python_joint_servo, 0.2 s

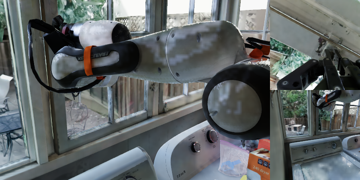R joints 0 36 6 -67 8 193 50, 916 36 651, 100 5 -1, -1 47 88, 12. Camera 127 389 679, 71 -65 -27, -68 -73 0
arm.servo_j([0.000, 0.630, 0.098, -1.163, 0.137, 3.376, 0.871])
arm.gripper.move(0.012)

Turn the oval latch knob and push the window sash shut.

arm.servo_j([0.086, 0.755, -0.040, -0.968, 0.190, 3.327, 0.885])
arm.gripper.move(0.000)
